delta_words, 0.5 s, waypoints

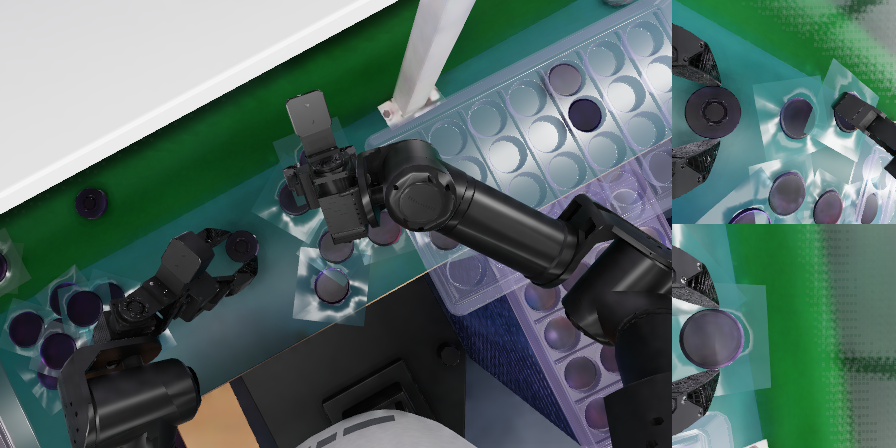R -37 748 160, -15 90 40, 94 1 34, 63. L -167 750 12, 39 82 42, 75 -1 -67, 53. Camera 794, -1 100 7, 100 1 0

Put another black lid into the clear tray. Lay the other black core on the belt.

R right 134 up 18 near 37 tipaway 4 ccw 14 tipleft 3 close 11 L left 87 up 9 away 117 cw 3 close 11
